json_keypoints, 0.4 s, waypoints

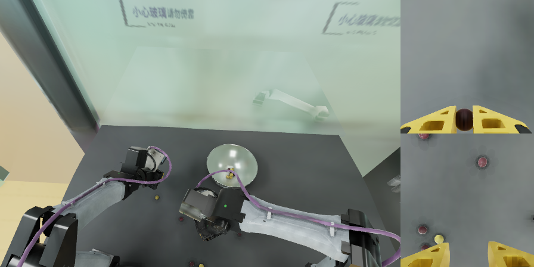R 135 5 140, 17 11 -98, 44 -90 -2, 23. L 341 212 95, 59 -27 -77, -43 -90 -2, 7. Camera -74 36 826, 65 2 -76, 5 -100 2
{"right": {"points": [114.3, -7.5, 258.0, 125.0, 24.4, 140.8, 144.1, -14.2, 139.9]}, "left": {"points": [270.4, 244.1, 187.2, 334.8, 200.0, 95.0, 346.6, 224.5, 95.5]}}

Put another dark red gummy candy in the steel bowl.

{"right": {"points": [5.9, 30.7, 189.4, 17.7, 65.3, 73.0, 36.2, 25.5, 71.4]}, "left": {"points": [270.7, 244.4, 205.2, 337.8, 196.9, 117.0, 348.2, 217.1, 117.0]}}
